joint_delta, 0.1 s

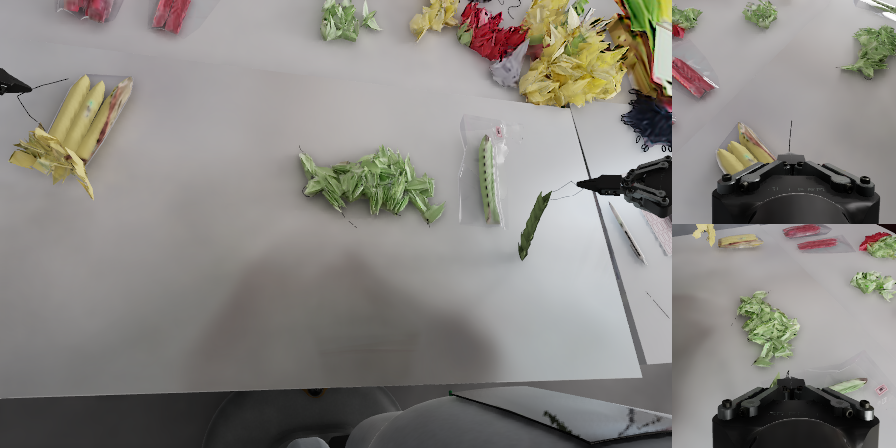R joints -129 10 90 104 49 -14 -58, 397 -332 199, 34 65 -68, 89 -46 0, 0. L joints -14 -10 44 -70 -39 14 75, 503 455 201, 31 -54 -78, -87 -49 0, 0. Camera 135 204 715, 34 -23 -91, -7 -97 22

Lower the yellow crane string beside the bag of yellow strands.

R496450478456527520527499 L511477503537484499475500
